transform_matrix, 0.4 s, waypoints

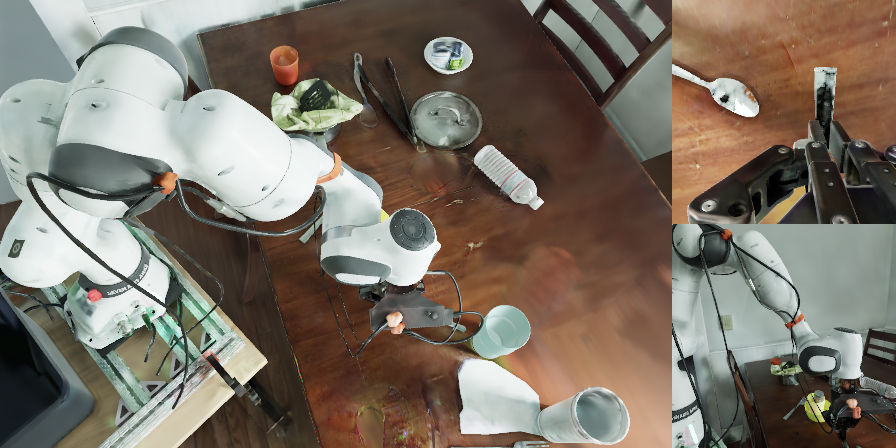R 348 -415 81, -1 0 -100, -78 63 1, 12. Camera 46 -565 1088, 31 31 -90, 72 -70 0
matrix: -0.628 -0.778 -0.012 0.348 -0.778 0.628 0.001 -0.415 0.007 0.010 -1.000 0.081; gripper: 0.012

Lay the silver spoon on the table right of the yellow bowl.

matrix: -0.935 -0.355 0.000 0.390 -0.355 0.935 0.004 -0.385 -0.001 0.004 -1.000 0.070; gripper: 0.000
